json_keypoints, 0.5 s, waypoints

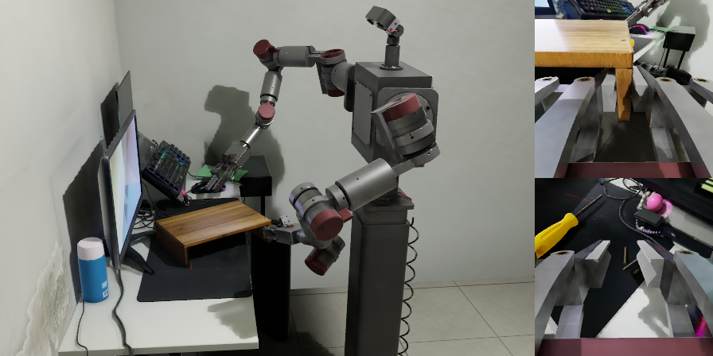R 500 -328 55, 61 55 -57, 67 -74 0, 30. L 337 28 41, 46 -85 -26, -88 -47 0, 13. Camera 520 1773 856, -10 -93 -34, -99 11 0
{"right": {"points": [426.7, -393.5, 123.4, 483.1, -309.2, 54.8, 516.2, -346.0, 54.6]}, "left": {"points": [282.0, 129.7, 71.6, 322.5, 19.8, 40.9, 351.5, 35.3, 40.9]}}

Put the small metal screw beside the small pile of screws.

{"right": {"points": [422.7, -398.6, 145.2, 478.9, -313.9, 76.6, 512.6, -351.5, 76.3]}, "left": {"points": [282.1, 129.8, 71.6, 328.3, 22.9, 40.9, 345.9, 32.3, 40.9]}}
